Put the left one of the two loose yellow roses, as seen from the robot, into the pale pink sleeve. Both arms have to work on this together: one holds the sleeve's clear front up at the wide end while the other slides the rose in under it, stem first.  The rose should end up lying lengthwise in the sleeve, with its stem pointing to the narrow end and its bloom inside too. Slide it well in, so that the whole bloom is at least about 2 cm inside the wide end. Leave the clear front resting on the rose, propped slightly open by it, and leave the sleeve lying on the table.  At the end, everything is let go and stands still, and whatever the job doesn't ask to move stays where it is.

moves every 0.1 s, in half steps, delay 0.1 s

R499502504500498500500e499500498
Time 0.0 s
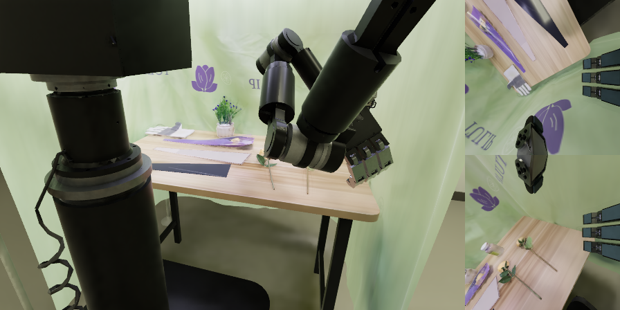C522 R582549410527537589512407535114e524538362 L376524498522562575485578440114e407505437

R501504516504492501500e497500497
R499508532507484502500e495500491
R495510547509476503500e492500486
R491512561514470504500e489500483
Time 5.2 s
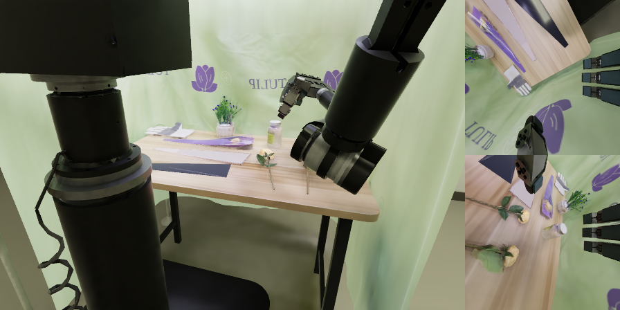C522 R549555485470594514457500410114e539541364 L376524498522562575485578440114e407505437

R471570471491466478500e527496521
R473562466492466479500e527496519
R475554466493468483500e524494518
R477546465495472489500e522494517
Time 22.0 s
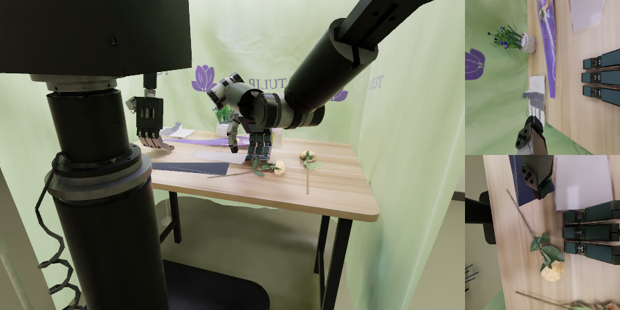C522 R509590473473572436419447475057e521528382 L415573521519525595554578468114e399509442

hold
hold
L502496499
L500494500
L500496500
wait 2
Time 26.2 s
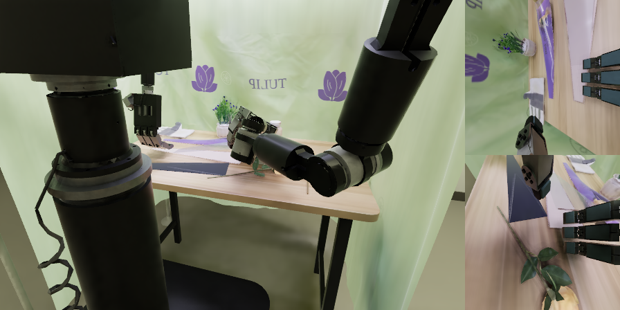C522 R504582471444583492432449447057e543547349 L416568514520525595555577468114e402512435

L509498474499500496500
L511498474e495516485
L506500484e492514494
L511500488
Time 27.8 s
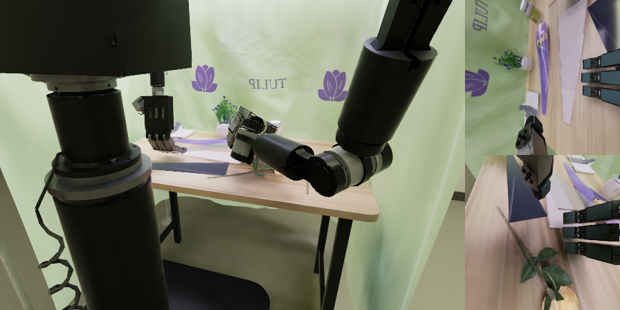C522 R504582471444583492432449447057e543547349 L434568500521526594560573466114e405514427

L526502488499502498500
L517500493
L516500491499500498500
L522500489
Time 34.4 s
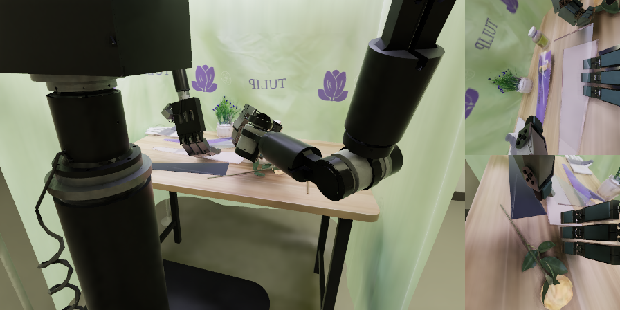C522 R509580469444582492433449447049e545548346 L462574498527527592573557462114e403509438

R504498499
R503498497 L498502501499500498500
R503498497
R504498499
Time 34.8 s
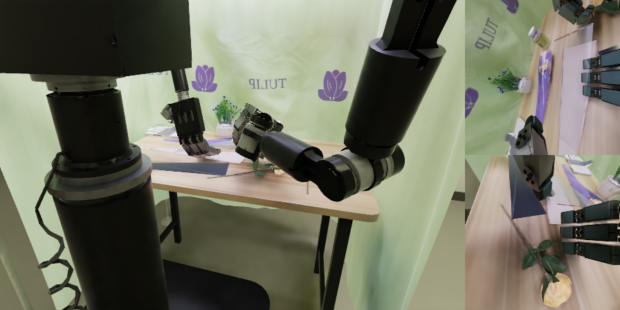C522 R509579469444582492433449447049e546548346 L462574498527527592573556462114e403509438

R504496499 L501502502
R504496499 Le492508507
L498500501499500498500e491508505
hold
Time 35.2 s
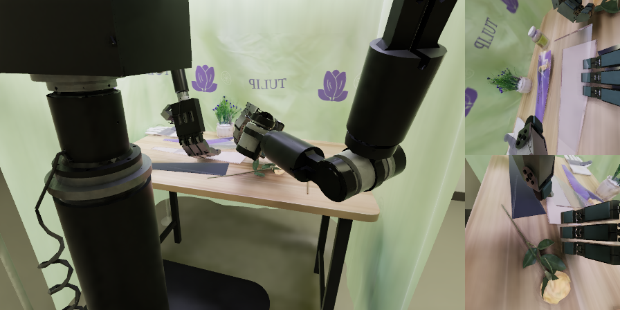C522 R510578469444582492433449447049e546548345 L462574498528527592574556461114e402510439

hold
hold
hold
hold
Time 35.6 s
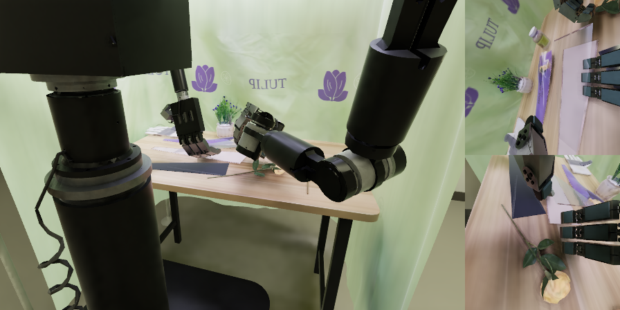C522 R510578469444582492433449447049e546548345 L462574498528527592574556461114e402510439

hold
hold
R501498502e500500500
R502494508503498497500e501500502
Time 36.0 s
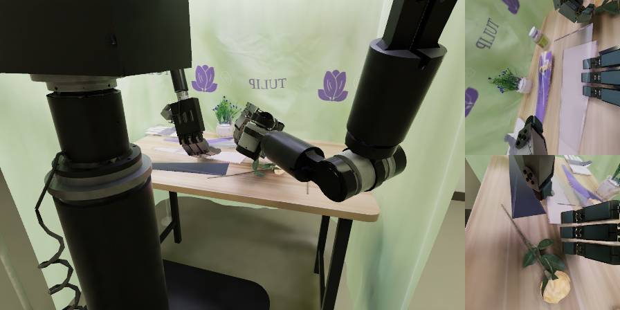C522 R510579469444583491432449447049e546548345 L462574498528527592574556461114e402510439

R506488513505496496500e499500502
R508482519507494496500e497498505
R509478524508492493500e496498507
R513474530512490490500e497498509
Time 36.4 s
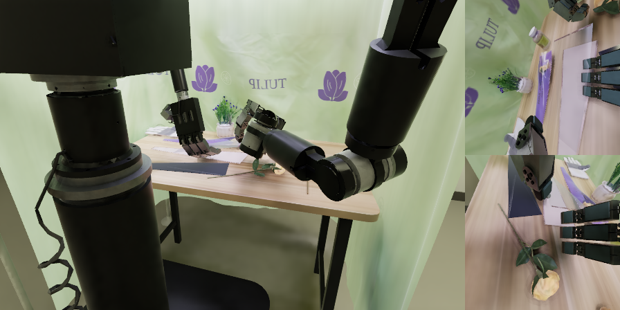C522 R512575473448585493433454441049e546547346 L462574498528527592574556461114e402510439

R516470533514490490500e495498510
R518468532513488488500e493498512
R519468534512486486500e494496514
R520470534514486483500e494496516
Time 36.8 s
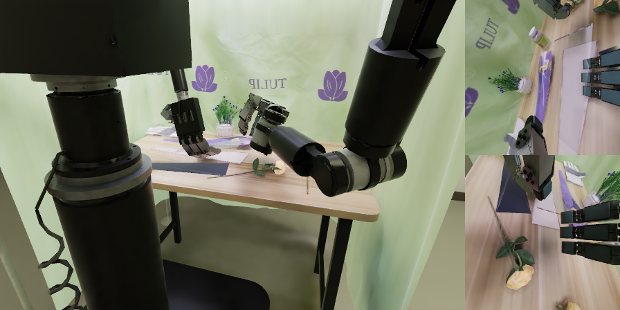C522 R516568480457590498435467431049e545547349 L462574498528527592574556461114e402510439

R522472531514484483500e494496514
R523476527513482481500e494496516
R521480523513482480500e494496516
R523486520510480478500e495494518
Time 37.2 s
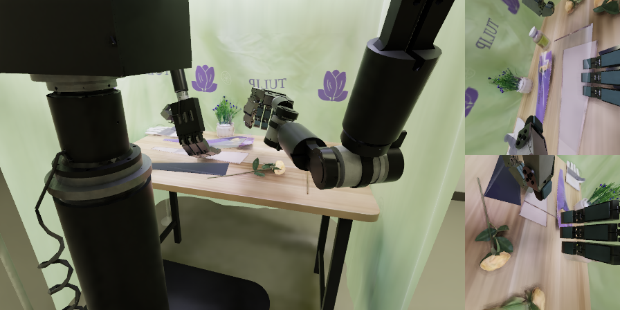C522 R521563486471596503441484421049e544546352 L462574498528527592574556461114e402510439

R519490515509480481500e499494519
R524500510507480475500e497494518
R520506504506478479500e495494518
R520512498504476480500e497494520
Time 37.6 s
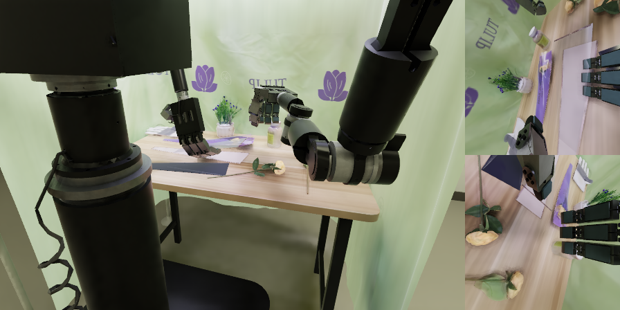C522 R526563488487599505453498412049e543545356 L462574498528527592574556461114e402510439

R516516491503476480500e497494520
R514522485501474481500e497494518
R513528480499474484500e497492520
R511530474500474485500e499494517
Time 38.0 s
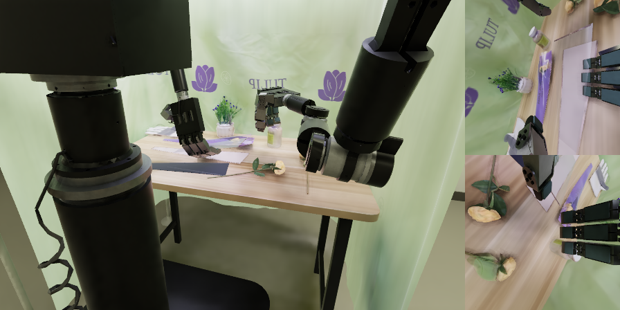C522 R530568485500600505471504404049e542543360 L462574498528527592574556461114e402510439

R507530469498474488500e499494517
R504530463497474488500e498494515
R501530460497474490500e500494515
R500528458496476495500e500494515
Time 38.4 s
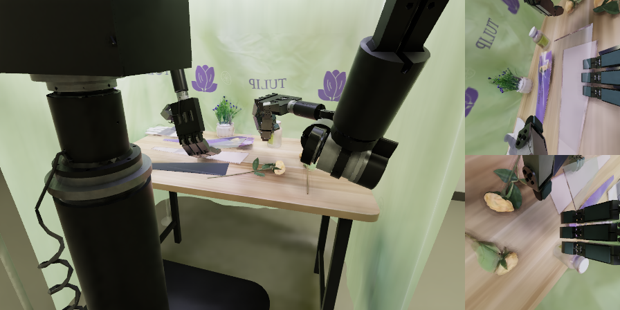C522 R531575477508600504491504401049e542542363 L462574498528527592574556461114e402510439

R497526455495476497500e500494515
R495524454498476499500e502494512
R495520456498478499500e501496510
R494516458498480501500e501496510
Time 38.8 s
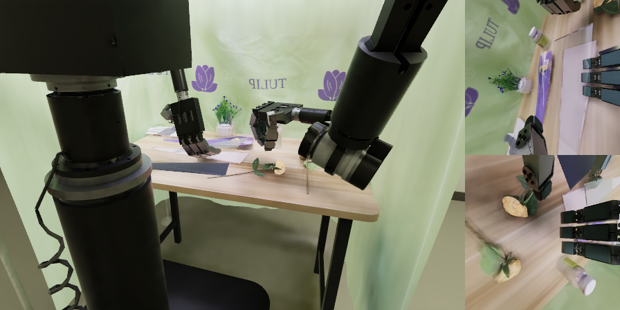C522 R530580467510599502508501400049e542541366 L462574498528527592574556461114e402510439

R492512461499482502500e501496510
R493508462497484503500e500496508
R495506470499486502500e502496508
R495504476501490502500e501498504
